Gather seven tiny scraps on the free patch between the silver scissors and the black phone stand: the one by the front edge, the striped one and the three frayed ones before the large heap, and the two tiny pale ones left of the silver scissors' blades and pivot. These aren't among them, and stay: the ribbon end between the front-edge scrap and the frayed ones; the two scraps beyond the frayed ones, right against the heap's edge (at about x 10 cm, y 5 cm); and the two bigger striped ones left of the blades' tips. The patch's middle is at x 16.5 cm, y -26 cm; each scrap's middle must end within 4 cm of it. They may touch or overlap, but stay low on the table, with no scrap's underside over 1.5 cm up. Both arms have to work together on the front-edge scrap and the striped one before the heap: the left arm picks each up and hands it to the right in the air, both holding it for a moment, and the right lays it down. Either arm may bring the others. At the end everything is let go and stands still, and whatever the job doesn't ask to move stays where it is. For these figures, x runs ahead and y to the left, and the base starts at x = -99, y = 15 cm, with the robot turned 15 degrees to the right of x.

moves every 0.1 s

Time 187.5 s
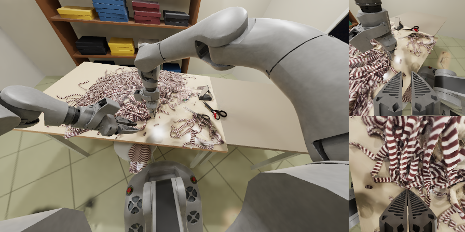C551 R480649364500600502516498599000e540530328 L465621326555577534553499416029e381551223 E490551

R507501495
R506501495
R504500495e503492502
R503498496e501491501
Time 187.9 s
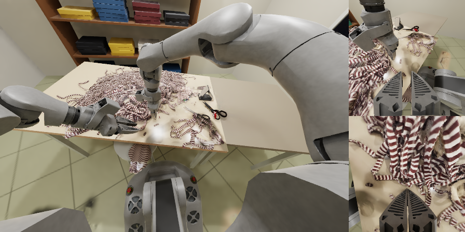C551 R482649363501600501517499599000e542528329 L465621326555577534553499415029e381551223 E490551

R501496498
R499491498
R498486499
R498488499
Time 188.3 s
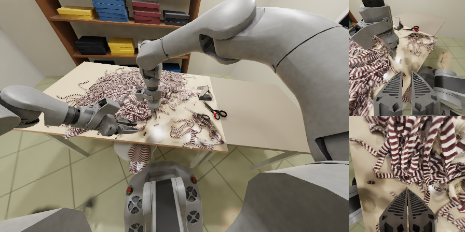C551 R483646363502600501516499599000e542526329 L465621326555577534553499415029e381551223 E490551

R497492499500500501531
R496495499500500501531
R496496500500500501521
R496496499
